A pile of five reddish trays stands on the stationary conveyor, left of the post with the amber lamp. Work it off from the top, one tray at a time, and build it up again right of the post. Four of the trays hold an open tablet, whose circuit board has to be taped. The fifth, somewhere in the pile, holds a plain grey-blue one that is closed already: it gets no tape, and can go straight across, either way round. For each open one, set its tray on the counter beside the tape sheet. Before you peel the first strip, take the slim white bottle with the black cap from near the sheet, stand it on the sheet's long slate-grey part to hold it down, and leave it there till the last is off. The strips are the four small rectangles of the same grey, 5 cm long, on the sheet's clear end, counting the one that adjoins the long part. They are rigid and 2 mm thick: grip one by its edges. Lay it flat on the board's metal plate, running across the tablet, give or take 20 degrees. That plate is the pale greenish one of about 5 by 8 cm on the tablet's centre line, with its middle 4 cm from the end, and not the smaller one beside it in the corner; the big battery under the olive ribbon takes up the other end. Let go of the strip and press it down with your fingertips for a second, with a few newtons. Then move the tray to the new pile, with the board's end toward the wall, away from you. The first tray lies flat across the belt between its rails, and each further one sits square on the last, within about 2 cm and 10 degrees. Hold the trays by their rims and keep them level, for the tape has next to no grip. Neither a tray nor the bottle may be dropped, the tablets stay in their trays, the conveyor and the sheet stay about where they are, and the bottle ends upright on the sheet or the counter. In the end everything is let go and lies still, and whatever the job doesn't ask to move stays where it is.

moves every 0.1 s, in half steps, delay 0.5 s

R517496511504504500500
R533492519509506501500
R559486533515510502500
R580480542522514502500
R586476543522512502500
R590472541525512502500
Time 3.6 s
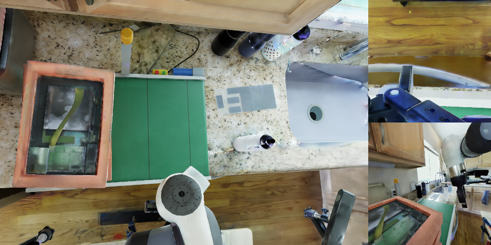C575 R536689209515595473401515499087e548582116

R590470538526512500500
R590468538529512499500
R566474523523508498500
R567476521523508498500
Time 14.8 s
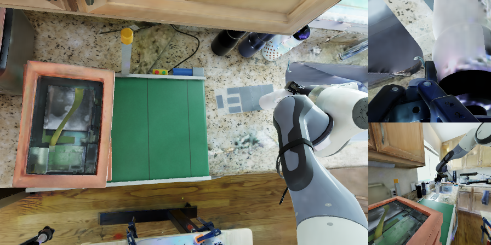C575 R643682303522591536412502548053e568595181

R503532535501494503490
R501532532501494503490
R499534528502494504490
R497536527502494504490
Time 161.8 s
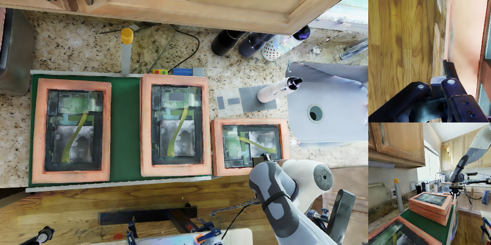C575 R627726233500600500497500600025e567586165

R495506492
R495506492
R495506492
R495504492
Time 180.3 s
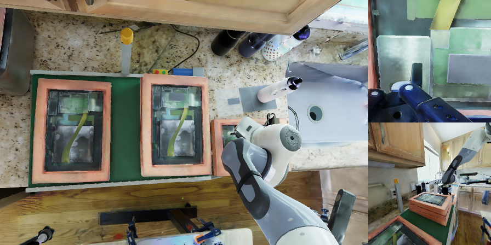C575 R604727258501600501503501400073e566590173

R498486485497500501462
R500488488499500502469
R501494491500500500486
R501498491
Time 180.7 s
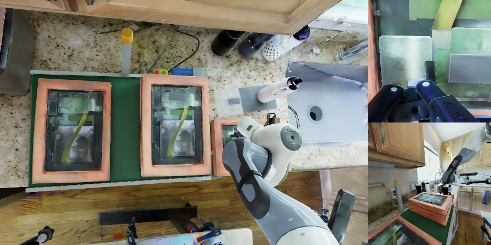C575 R605726259500600501503501400046e566590173

R500504493
R499504494
hold
hold
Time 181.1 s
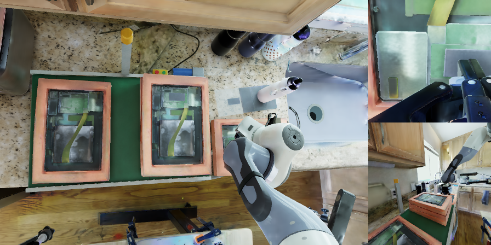C575 R604724258500600500503500400000e566589172

hold
hold
R501506503
R501514503
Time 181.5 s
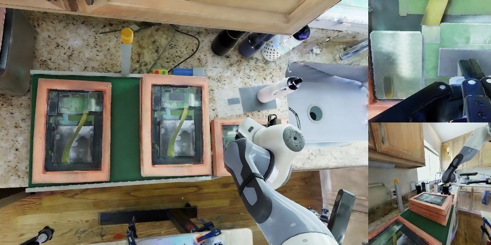C575 R604724257500600499503499400000e566589171

R501514503
R501518503
R502522504
R501522506
R503524507
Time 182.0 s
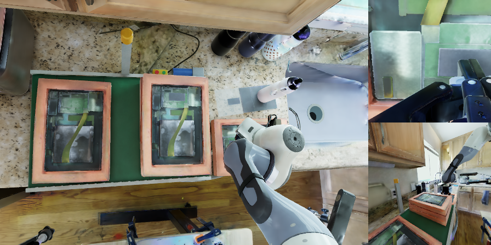C575 R604724256500600500503500400000e566589171

R502528508
R504526509
R504524509
R504520509
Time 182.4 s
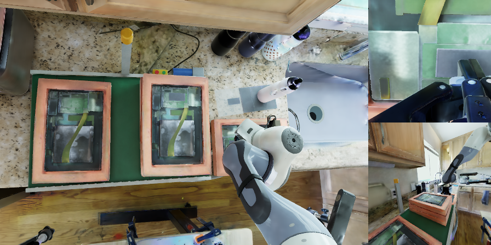C575 R604725256500600500503500400000e566589171

R504518509
R504516509
R504516509
R504514509
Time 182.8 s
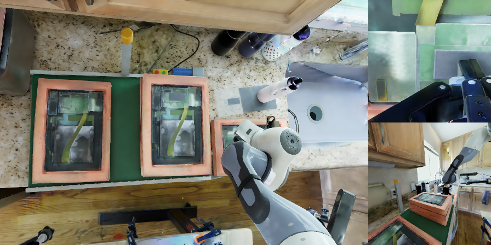C575 R604726255500600500503500400000e566589171

R504514509
R504512509
R504512509
R504512509
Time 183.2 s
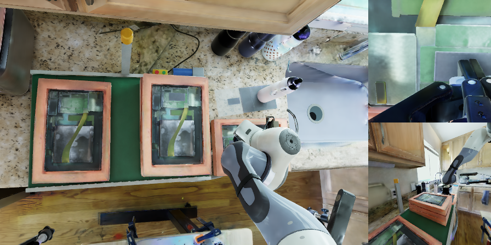C575 R604727256500600500503500400000e566589172

R504512509
R504512509
R504512509
R504512509
R504512509
R504512509
R504492509
R504472509
R521446490500500500514
R538422467499500502511
R552428441497500501540
R560440424497502501540
R559458414497502501540
R536474428496502502527
R533482426498500503514
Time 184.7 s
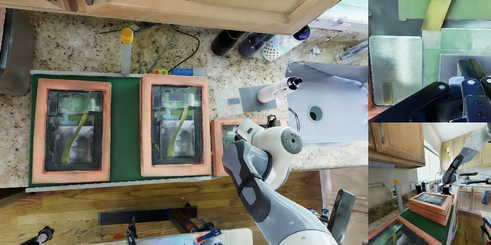C575 R606726256501600501503501400007e566589171

R535482427
R538480425
R533478433
R519494448
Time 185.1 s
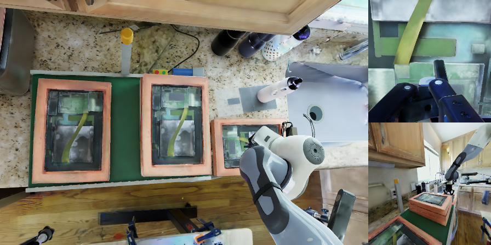C575 R617719249501600501503501400046e567587166

R505506463
R497516475
R496518481
R501518484
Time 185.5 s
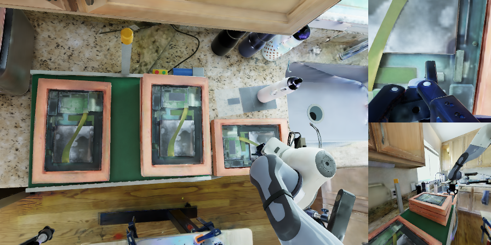C575 R624720240500600500503500400053e568586163

R501514487
R501512491
R500512493
R499514494
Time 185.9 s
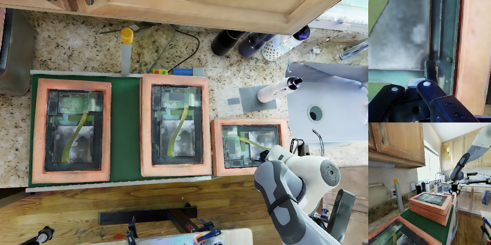C575 R627722235500600500503500400053e569586162

R499514494
R499510494
R498504496
R498500496
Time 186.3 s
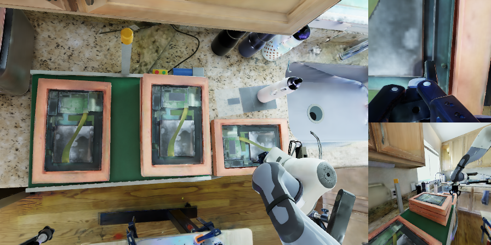C575 R627725233500600500504500400053e570586163

R498496496
R498494496
R498494496
R498494496
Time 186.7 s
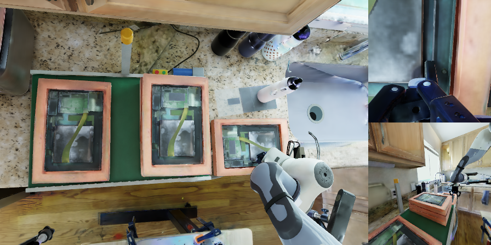C575 R627728233500600500503500400053e570587164

R498494496
R497494498
R495494497
R494494498
R494494498
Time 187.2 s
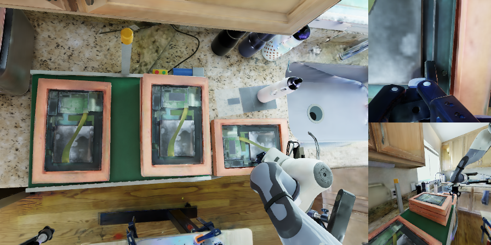C575 R628728233500600500503500400053e571587165

R496494500
R497494498
hold
hold
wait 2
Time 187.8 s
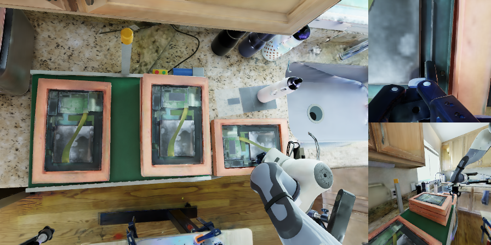C575 R627728233500600500503500400053e571587165

hold
hold
R502502501498502499460
R502502501498502499460
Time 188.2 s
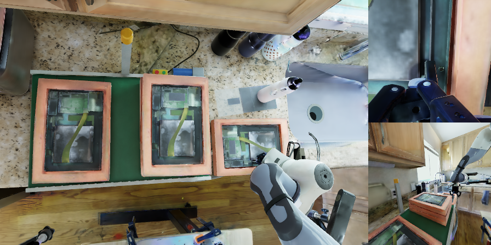C575 R627727233500600500503500400053e570587164

R502502501498502499460
R502502501498502499465
R502502501498502499475
R502502501498502499475
R502502501498502499475
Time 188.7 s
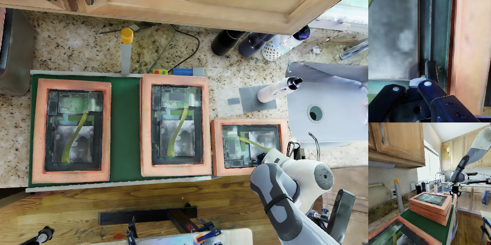C575 R627727233500600500503500400052e570587164

hold
hold
hold
hold
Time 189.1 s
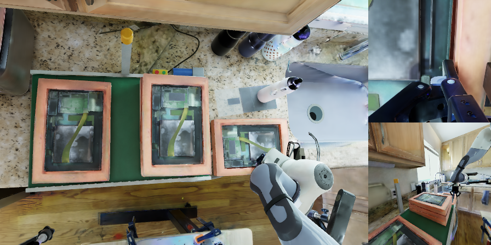C575 R627727233500600500503500400025e570587164

R503490499
R503480499
R503448499
R503418499
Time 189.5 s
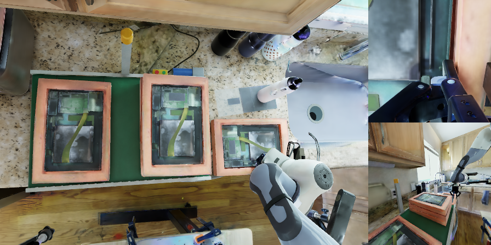C575 R627727233500600500503500400025e570587164

R503372499
R505336503
R502312504506496499490
R501352503507496497490
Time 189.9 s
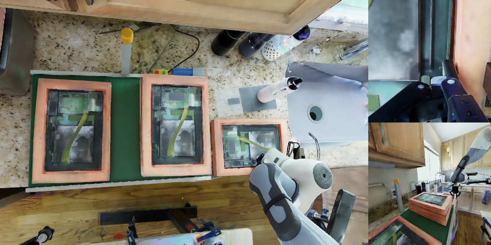C575 R627727233500600499502499400025e569586163

R499356502507494497490
R499362502506494499490
R501352503504494498490
R507356507505496496490
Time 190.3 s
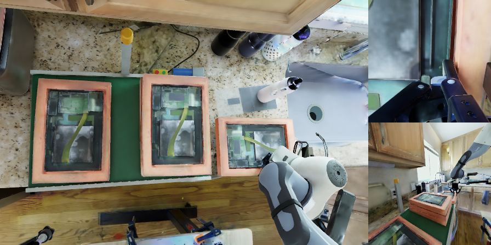C575 R627714232499600497500497400025e566584158

R500500500500500500490
R500500500500500500490
R503526492
R508518495
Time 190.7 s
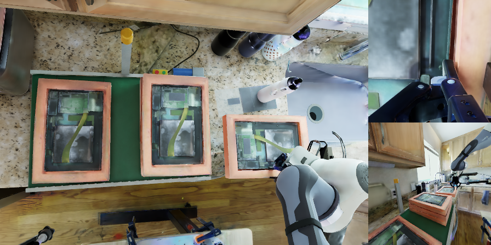C575 R626698232498600497500497400025e560581149

R509502508504496498490
R510490514507496497490
R509486515508494495490
R509484515508494495490
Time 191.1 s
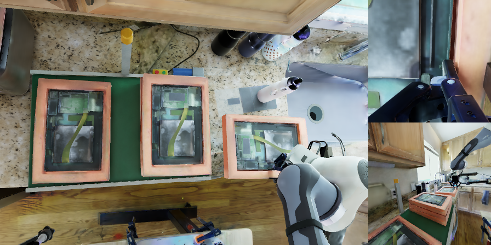C575 R624696231497600494498494400025e560581148

R507486512507494497490
R503488507503494499490
R501488503
R499490502
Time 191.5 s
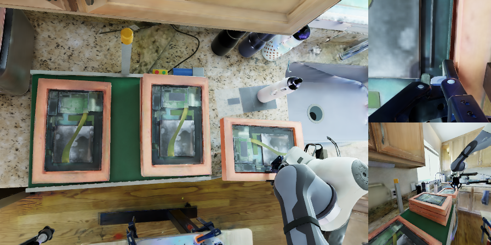C575 R624700229496600492497492400025e561581149

R498494499
R497496498
R496498495
R496500495
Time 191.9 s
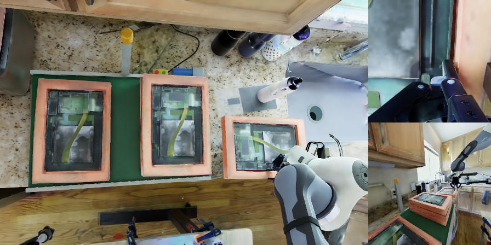C575 R625699231498600495498495400025e561581149

R496502495
R497502498
hold
hold
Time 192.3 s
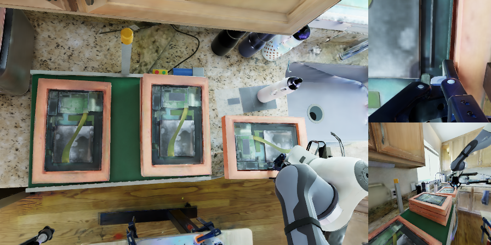C575 R626698231498600496500496400025e560581149

hold
R497506512504502498490
R494514527507502497490
R491516544509500496490
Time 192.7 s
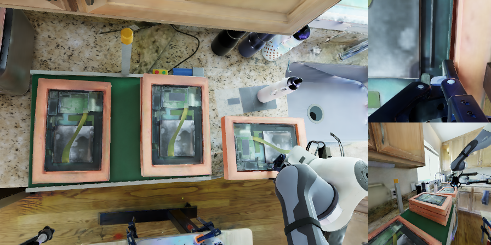C575 R625698231498600495500495400025e560581149

R487516558510498495490
R483518567509496496490
R483518572509496496490
R488502563508500498490
R494486558507502500490
R501468543506504502490
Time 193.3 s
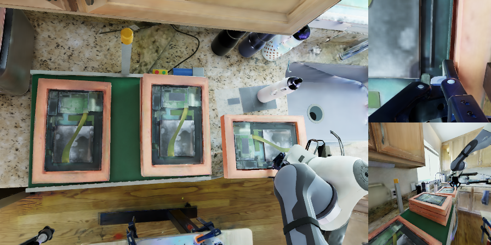C575 R625697232499600496501496400025e560581149

R503456533504504500490
R500434522503506502490
R496416517502506501490
R484398511502508501490
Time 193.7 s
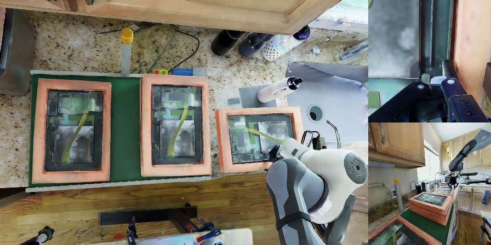C575 R622697240501600500506500400025e560581151

R471390508502510501490
R442418506502518501490
R419452505502524501490
R402480504502528501490
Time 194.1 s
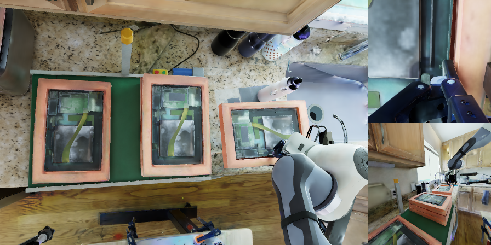C575 R623692243502600501507501400025e560581150

R420500503502522501490
R417508499502524501490
R417510497502526501490
R407508497502530501490
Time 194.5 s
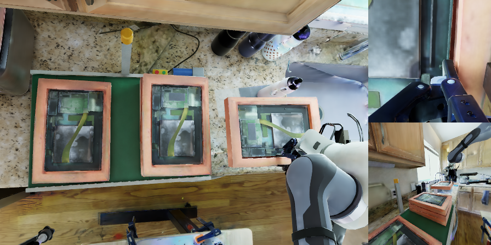C575 R619675243501600501502501400025e556580144

R419504501504524500490
R415502503504528500490
R411502505504532500490
R405502508504536500490
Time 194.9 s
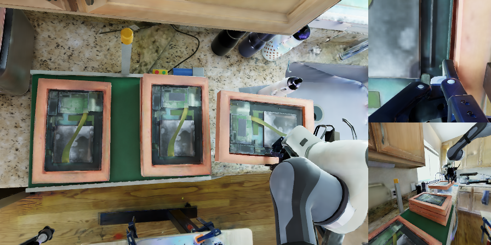C575 R606673244502600501492501400025e552580139

R422502507503528502490
R420502513503532502490
R418502517503538502490
R422502519503538502490
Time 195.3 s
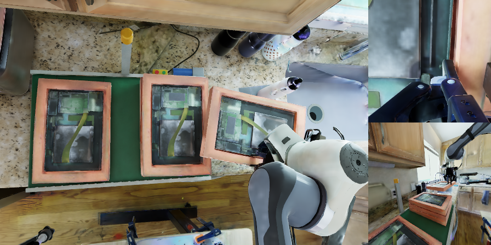C575 R594673243502600500480500402025e549580136

R414502523503542502490
R409502527503544502490
R422502526504540500490
R420500532504542500490
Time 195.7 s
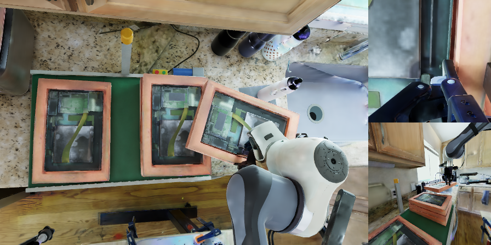C575 R582673244503600500466501406025e546580133

R419498538503544502490
R428496539503540502490
R423498546503542502490
R419502553502544504490
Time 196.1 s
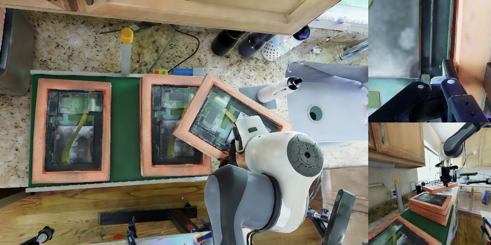C575 R571674247502600500451501413025e545580133

R429504552502540504490
R423508558501540506490
R420508563500544504490
R430508557500538504490
